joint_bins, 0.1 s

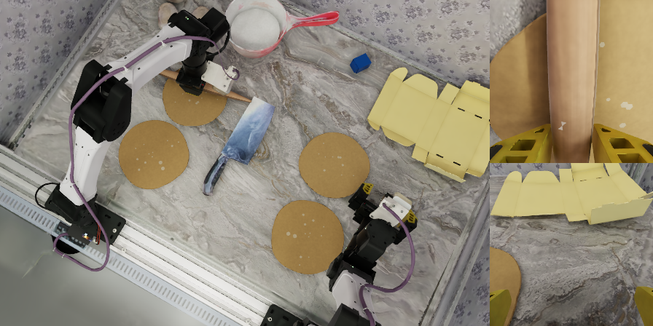R joints -1 89 20 42 7 1, 375 -332 68, 89 -14 -44, -13 -99 5, 93. L joints -12 134 111 -70 0 70, 430 228 24, -6 1 -100, -98 -17 6, 28. Camera 104 -94 1062, 18 10 -98, 48 -88 0

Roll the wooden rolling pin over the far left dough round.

128 128 128 128 128 128 255 125 117 111 135 128 111 56
